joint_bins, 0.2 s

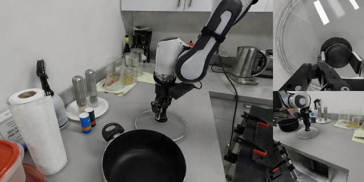R joints 7 29 8 -129 -9 157 29, 510 151 58, -2 2 -100, 11 99 2, 46. Camera 242 673 486, 55 -69 -47, -78 -63 1

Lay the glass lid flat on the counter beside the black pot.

127 129 128 128 128 129 127 15
